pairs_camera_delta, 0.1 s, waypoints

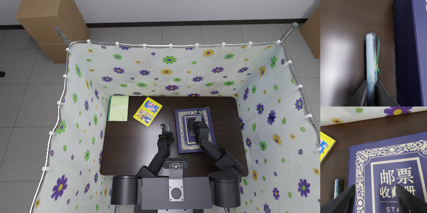R 214 91 1179, -16 -29 94, 98 6 18, 52. L 64 193 1286, 24 -26 93, 93 -20 -30, 12. Camera 1289, -1 -40 -92

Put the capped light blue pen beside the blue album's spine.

R: position x=+0 y=+0 z=+0 rotation rx=-0.2 ry=+0.0 rz=-0.2 grip=-1 | L: position x=+4 y=-10 z=-8 rotation rx=+1.3 ry=+0.3 rz=-0.3 grip=-6
